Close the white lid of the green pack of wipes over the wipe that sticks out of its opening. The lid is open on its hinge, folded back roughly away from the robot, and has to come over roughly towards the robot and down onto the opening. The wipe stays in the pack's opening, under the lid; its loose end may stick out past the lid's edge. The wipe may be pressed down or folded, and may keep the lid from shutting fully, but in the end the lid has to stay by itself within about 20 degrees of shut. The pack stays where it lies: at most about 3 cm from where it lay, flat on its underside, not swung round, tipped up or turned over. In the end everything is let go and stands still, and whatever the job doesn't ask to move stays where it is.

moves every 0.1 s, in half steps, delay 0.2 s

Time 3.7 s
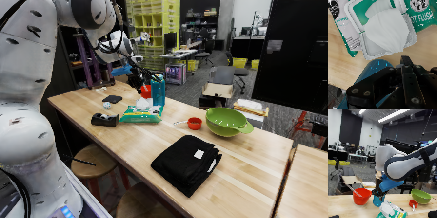C528 R466600482527596498416524548000e442490372

R502584505
R499534493
R498492481
R496458469
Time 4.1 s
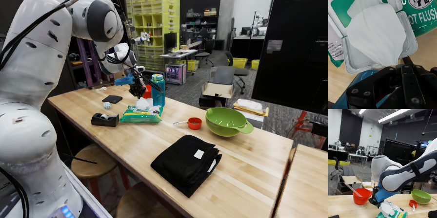C528 R466614483526597496416525548000e445496377

R494440454
R492434436
R487436419
R483450404502498505500
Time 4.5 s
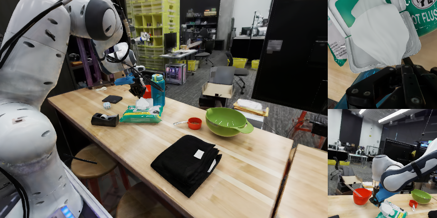C528 R467609481528596497416526548000e443493375

R483466393502498505500
R484490391502496505500
R483508393504496506500
R483522404504496506500
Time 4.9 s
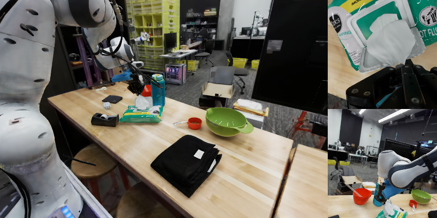C528 R467603471528596497417526549000e440486367

R483530415501496507500
R485538427501496507500
R487534446503498508500
R489520463504498506500
